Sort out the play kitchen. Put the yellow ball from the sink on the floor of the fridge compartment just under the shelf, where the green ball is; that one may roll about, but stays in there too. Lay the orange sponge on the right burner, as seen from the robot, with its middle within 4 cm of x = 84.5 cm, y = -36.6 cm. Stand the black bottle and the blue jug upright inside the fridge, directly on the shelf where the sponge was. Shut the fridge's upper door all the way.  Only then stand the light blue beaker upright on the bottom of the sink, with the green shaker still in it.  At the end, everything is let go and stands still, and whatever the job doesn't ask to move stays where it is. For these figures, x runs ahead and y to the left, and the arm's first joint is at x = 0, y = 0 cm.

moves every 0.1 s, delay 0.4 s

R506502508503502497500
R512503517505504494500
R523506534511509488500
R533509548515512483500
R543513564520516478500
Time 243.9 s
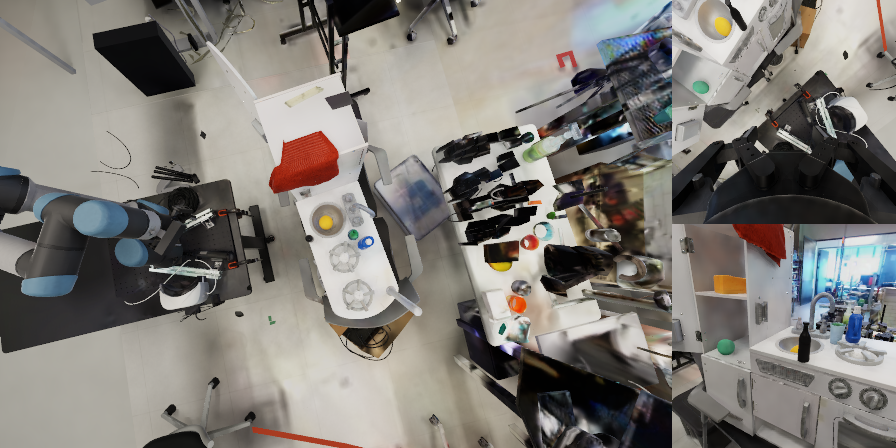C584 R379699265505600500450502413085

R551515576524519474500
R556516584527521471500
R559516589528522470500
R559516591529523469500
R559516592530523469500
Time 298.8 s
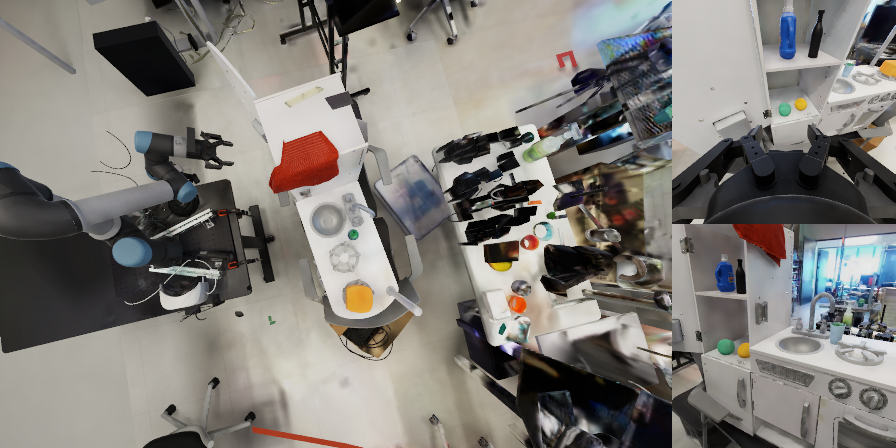C584 R393741349585553505507499400070

R494450605499519491500
R504455606499519491500
R513462598499517491500
R518469590498516492500
R518477571498512493500
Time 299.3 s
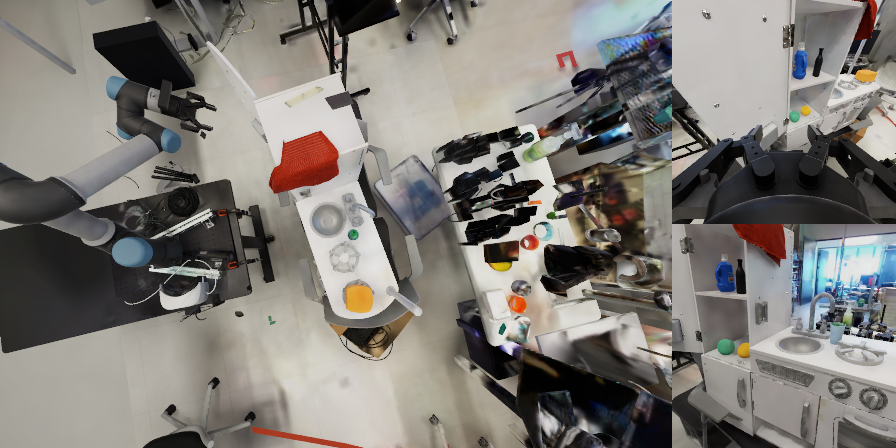C584 R383724378588546488487499401070

R515484554499510495500
R510490535499506497500
R506494521500504498500
R503497511
R501499505
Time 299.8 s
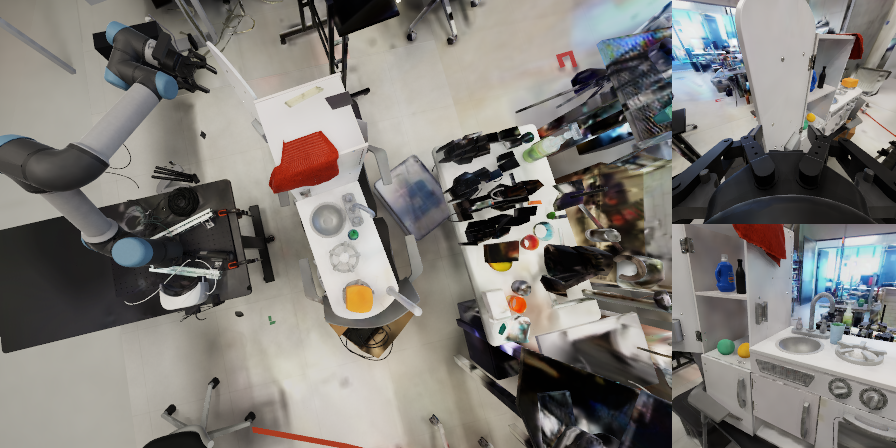C584 R386713406588539472470500405070

R500499502
hold
hold
hold
hold
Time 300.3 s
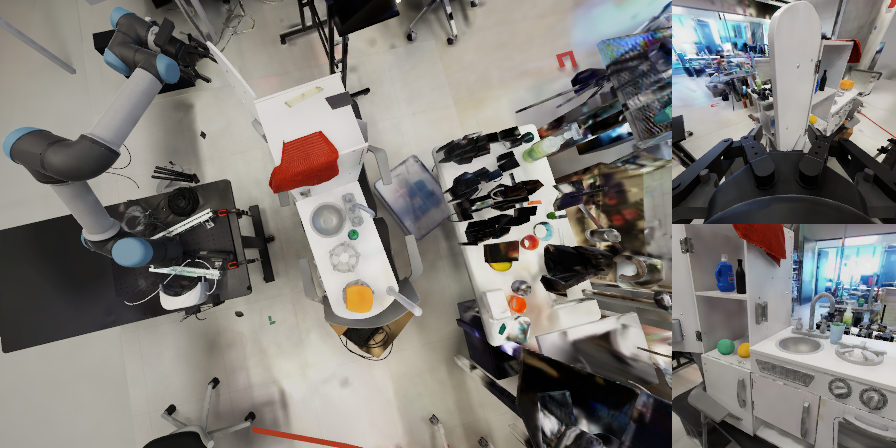C584 R389711413587537468465500406070

hold
R509500495
R519500489
R529500483
R535499477
R526499476
R515498475
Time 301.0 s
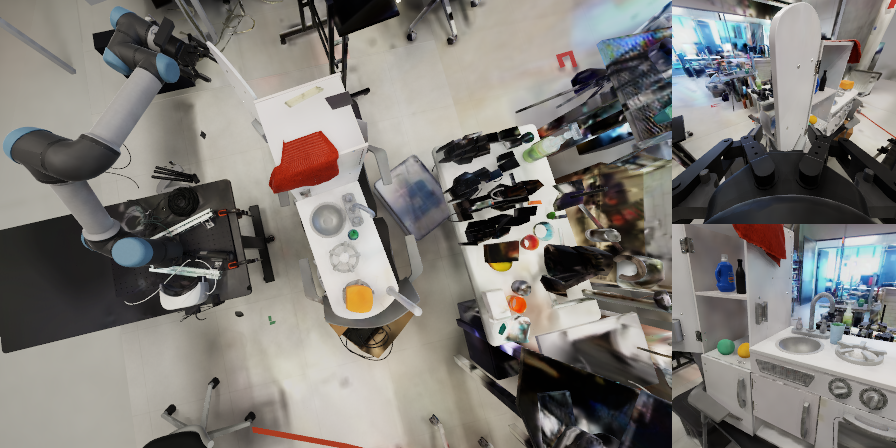C584 R389711413587537468465500406070

R500498475
R490498475
R480498472
R473498469
R466498462
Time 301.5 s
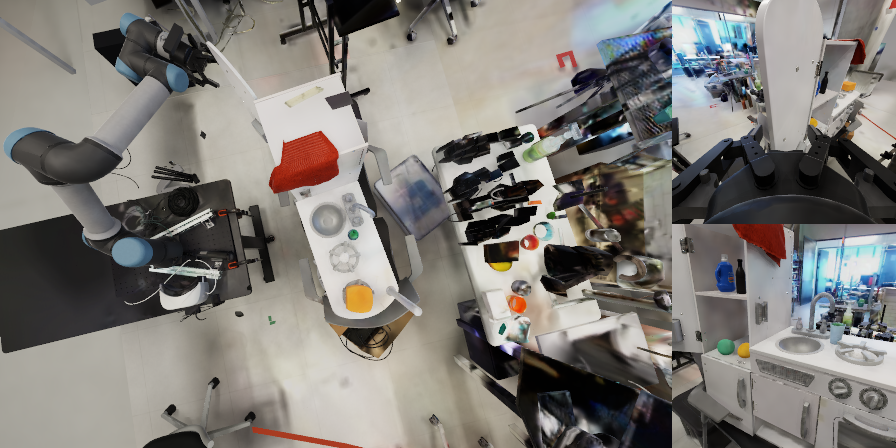C584 R396711408587537468465500406070

R460498455
R456498442
R453498431
R455498418
R458498408
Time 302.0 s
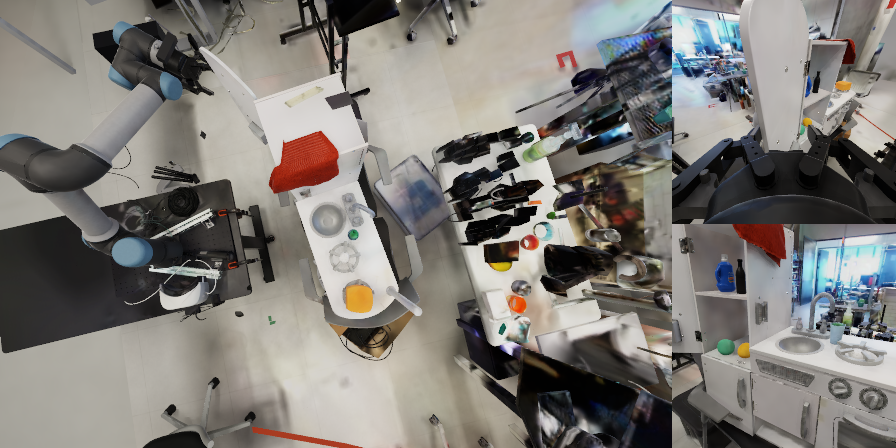C584 R390711399587537468465500406070

R467498400
R475498395
R488499393
R498499391
R511500392
